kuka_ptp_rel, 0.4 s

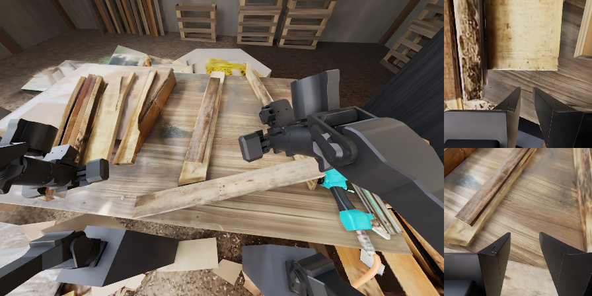R joints 20 69 66 -43 -4 -4, 316 -181 229, 63 31 -72, 44 -90 0, 35. L joints 8 55 46 -64 -4 -13, 185 348 117, 27 10 -96, 37 -93 1, 15. Camera 49 -88 536, 58 5 -81, 9 -100 0

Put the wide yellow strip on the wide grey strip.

R: GRIP(35.5)
L: PTP_REL {A1 -4.94, A2 5.98, A3 2.69, A4 2.58, A5 -1.28, A6 -6.67}
